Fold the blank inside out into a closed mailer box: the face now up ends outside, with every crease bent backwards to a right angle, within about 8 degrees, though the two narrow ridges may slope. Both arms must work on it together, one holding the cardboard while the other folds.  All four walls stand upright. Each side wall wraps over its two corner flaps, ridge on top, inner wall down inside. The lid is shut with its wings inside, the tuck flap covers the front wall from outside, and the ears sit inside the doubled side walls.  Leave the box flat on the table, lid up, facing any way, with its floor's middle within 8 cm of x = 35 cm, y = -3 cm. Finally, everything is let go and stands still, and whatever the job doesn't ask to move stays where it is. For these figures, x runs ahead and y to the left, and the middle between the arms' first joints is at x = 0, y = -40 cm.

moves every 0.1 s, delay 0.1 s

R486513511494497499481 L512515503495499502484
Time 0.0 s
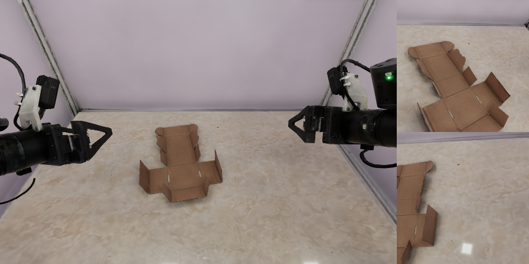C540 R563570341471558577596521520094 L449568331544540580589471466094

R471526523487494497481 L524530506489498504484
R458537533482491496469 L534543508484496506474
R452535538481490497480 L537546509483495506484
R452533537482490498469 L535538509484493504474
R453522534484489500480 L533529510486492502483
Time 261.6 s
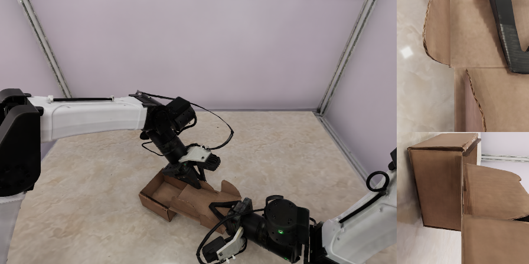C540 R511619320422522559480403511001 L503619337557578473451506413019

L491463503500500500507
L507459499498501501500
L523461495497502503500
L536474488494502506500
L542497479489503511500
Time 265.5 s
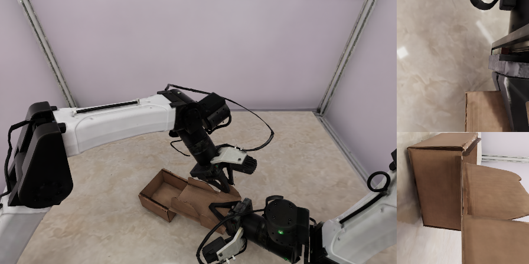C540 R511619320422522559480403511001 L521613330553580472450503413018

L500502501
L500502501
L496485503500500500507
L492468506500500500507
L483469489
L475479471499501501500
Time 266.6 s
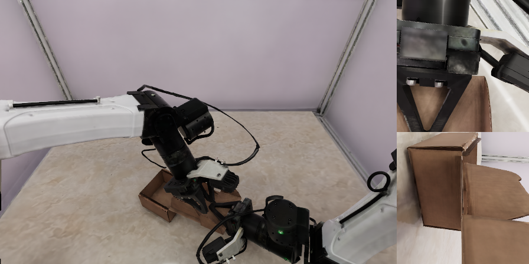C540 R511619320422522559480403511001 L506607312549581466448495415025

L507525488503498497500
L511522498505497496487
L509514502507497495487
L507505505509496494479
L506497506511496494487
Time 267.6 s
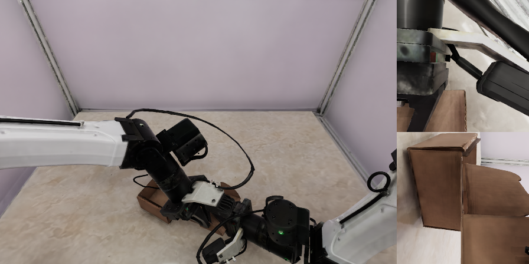C540 R511619319422522558480403511001 L507614306555579472450504413005

L501497502503499499500
L500498504503498500500
L500499504
L500501502501499501511
L500501501500500500511
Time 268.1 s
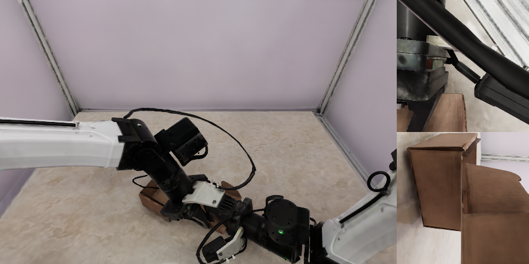C540 R511619320423522559480403511001 L507613306555580475451507413010

L500501500500500500507
hold
hold
hold
L495483501499500500506
L491466502499500500506
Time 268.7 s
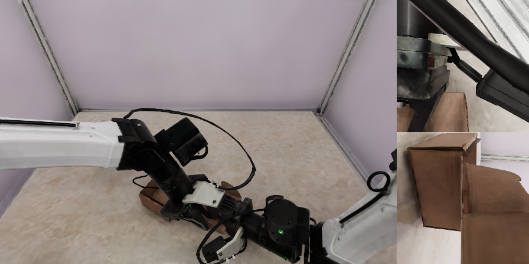C540 R511619320423522559480403511001 L507613307555580476451508413020

L483466519498501500506
L477469538
L470482551496502499500
L465494553494503501500
L467501547492506501500
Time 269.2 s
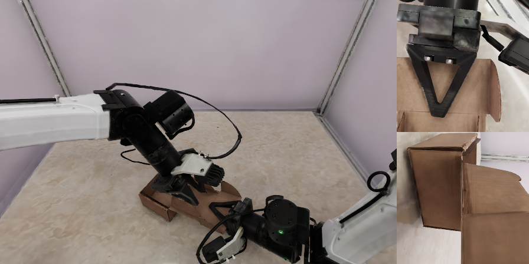C540 R511619320423522559480403511001 L501602319557579479455510411026

L469506542490507501500
L478506523491507501500
L487504507492507500500
L494503494493506500500
L500501490494506499500
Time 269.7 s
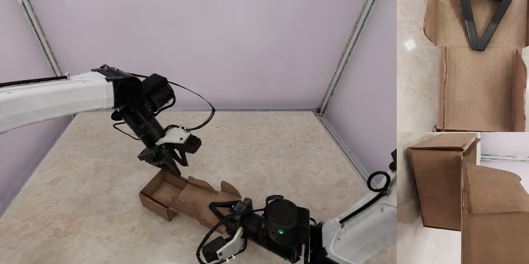C540 R511619320423522559481402511001 L491602335556579476454507412026

L502502493494504499500
L503502495495503499500
L502502496495502499500
L501503497496502499500
L500501498
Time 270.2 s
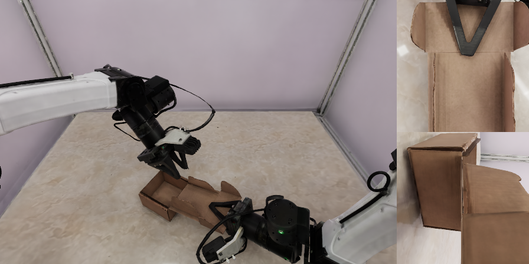C540 R511619320423522559481402511001 L491603333556578471450503413026

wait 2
L499499502
L499500502
L499500502
L499500502
hold
L506515498
L512531494
L514544492
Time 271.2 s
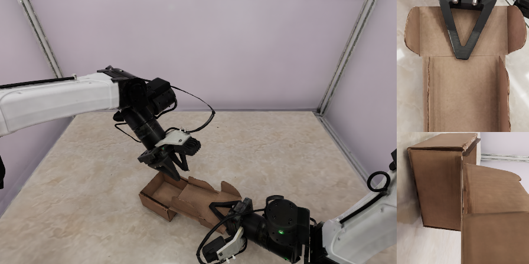C540 R512619320423522559480402511001 L492604332556577469449502414026

L515549490
L517534499
L516521509
L513510513502498500500
L511504513
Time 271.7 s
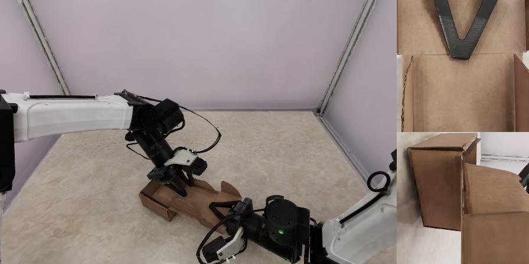C540 R512619320423522559480402511001 L495617330555577467448500414026

L508500510
L506501508
L504503505
L502504504
L498501499
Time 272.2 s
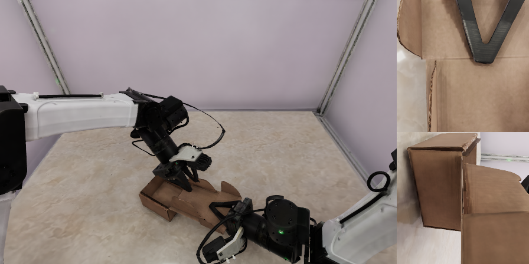C540 R512619320423522559480402511001 L498616333556576469448503414026

L494498494
L492483496500498502505
L489469497500498502505
L509463497502498502506
L529462496503499501500
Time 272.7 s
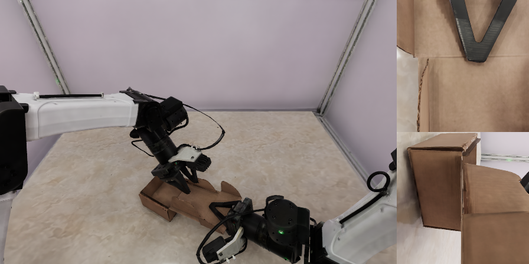C540 R512619320423522559480403511001 L497615333555577467448500414031

L544469494504498502506
L551485488501499506500
L543510487498497509500
L532523491498496510500
L516533494498495510500
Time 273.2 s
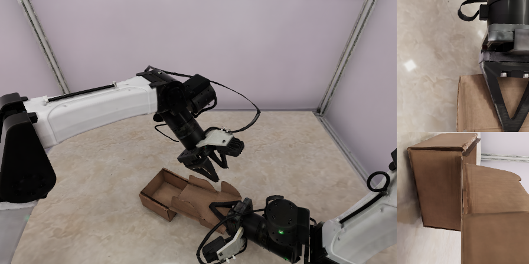C540 R512619320423522559480403511001 L516603331558576469446507416037

L510535497500495507500
L504526496502496505500
L500519494502497503500
L499509494503498502500
L500499495504498500500
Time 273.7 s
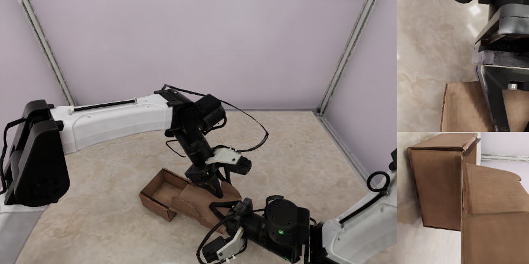C540 R512619320423522559480403511001 L517614328552579467448498415037

L500492496505498499500
L500489496506498499500
L500486497506498498500
L501486498506498498500
L501488499505498499500
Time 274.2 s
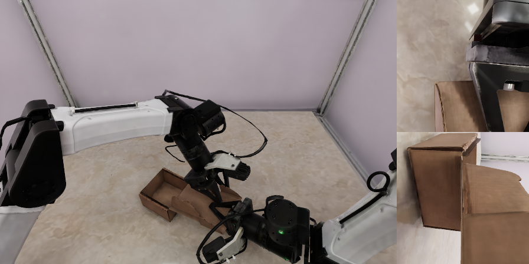C540 R512619320423522559480403511001 L517616326552579467448497414037

L501489499505498499500
L501490499505499499500
L501490499504499499500
L501492500503499499500
L500497501
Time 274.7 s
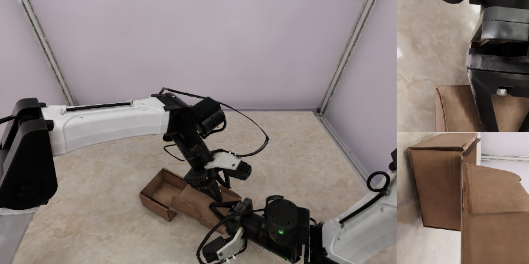C540 R512619320423522559480403511001 L517613326553579470449501414037

L499502501
L499504501
L499503500
L500503500
L500503500
L500503500
L500503500
L500503500
L500503500
L502500505
L504497510
L501481512
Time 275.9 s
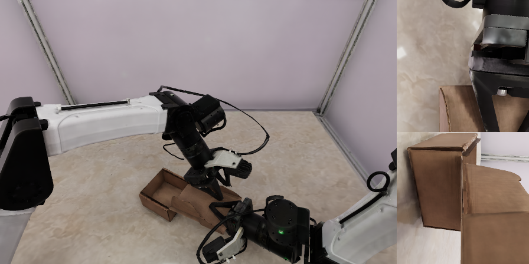C540 R512619320423522559480403511001 L518612326553580472450503413037

L495469512
L482477491
L471489472498501503500
L464501455497501503500
L467492451
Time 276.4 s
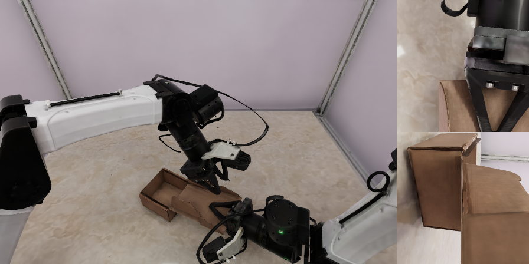C540 R512619320423522559480403511001 L513607324551581470450499413037

L483488460504501494500
L493495469505500494500
L504511484504499495500
L509527494503499497500
L513521504502499498500
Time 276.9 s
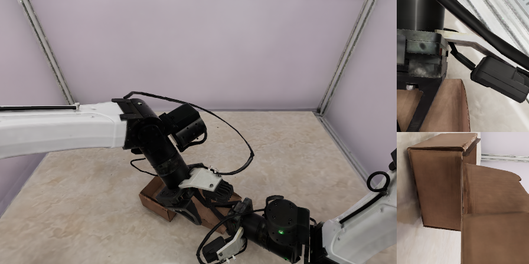C540 R512619320423522559480403511001 L505608308551580469449499414037

L514511511503499497500
L513505512502499498500
L512504512
L511501512
L509500512
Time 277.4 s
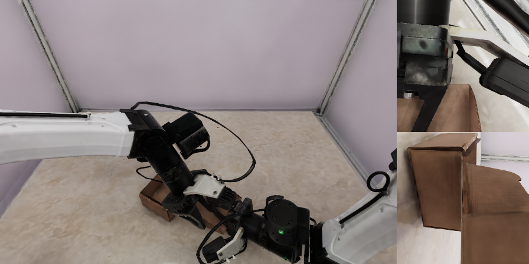C540 R512619320423522559480403511001 L507612309552580470449501414037

L506501510
L504502508
L500500503
L497497498
L493482500
L489467503
